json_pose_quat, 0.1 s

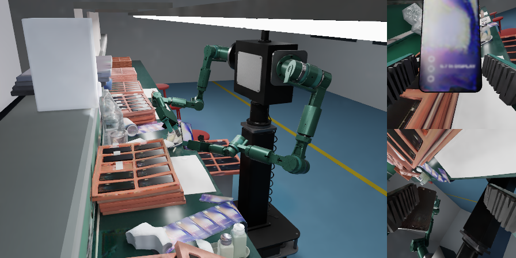R 370 -218 203, -13 82 -55, -67 -49 -56, 80. L 351 6 214, 31 -93 -20, -91 -23 -36, 76. Camera 840 1415 841, -32 -88 -34, -94 34 0
{"right": {"position": [0.370, -0.218, 0.203], "rotation": [0.415, -0.832, 0.291, 0.226], "gripper": 0.080}, "left": {"position": [0.351, 0.006, 0.214], "rotation": [0.270, 0.532, -0.560, 0.574], "gripper": 0.076}}

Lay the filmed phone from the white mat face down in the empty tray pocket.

{"right": {"position": [0.359, -0.155, 0.226], "rotation": [0.503, -0.679, 0.382, 0.374]}, "left": {"gripper": 0.060}}
